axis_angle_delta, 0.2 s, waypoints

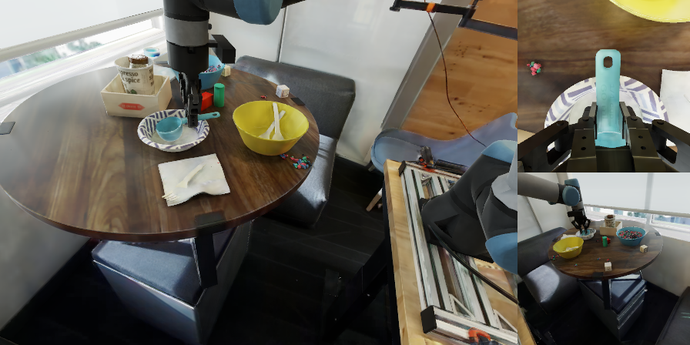R 652 77 62, 3 1 -100, -64 77 -1, 20. Camera 379 510 357, 17 -73 -67, -94 -32 11

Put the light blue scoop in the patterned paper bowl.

position: 0.0 -0.1 -0.4; rotation: 0.03 0.99 -0.10 0.1; gripper: 3.6
